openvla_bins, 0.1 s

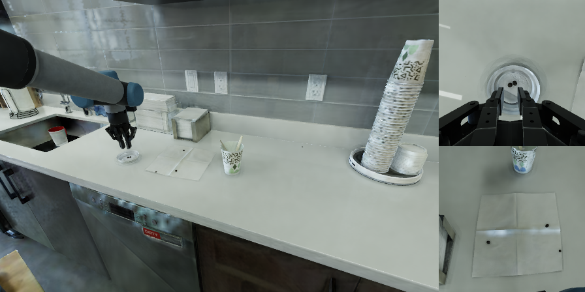R -406 -7 933, 4 88 47, 99 3 -14, 20. Camera 488, -3 -88 -47

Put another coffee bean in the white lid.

173 125 140 128 128 128 61
